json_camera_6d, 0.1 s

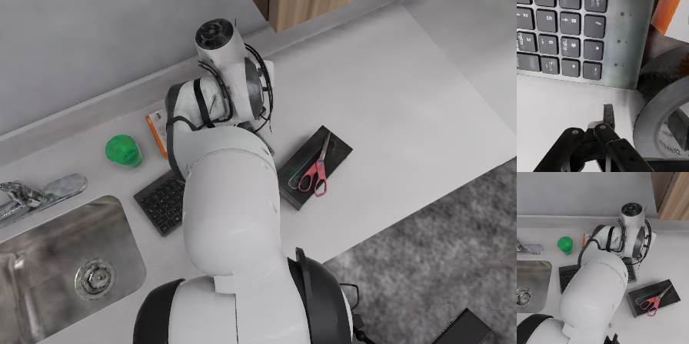R -25 -178 844, 15 18 97, -69 -69 23, 52. Camera 776, 0 -32 -95
{"arm": {"position": [-0.025, -0.178, 0.844], "rotation": [-0.709, 0.705, -0.019, -0.689, -0.686, 0.234], "gripper": 0.052}}

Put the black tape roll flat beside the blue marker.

{"arm": {"position": [-0.025, -0.179, 0.844], "rotation": [-0.710, 0.704, -0.018, -0.688, -0.688, 0.232], "gripper": 0.048}}
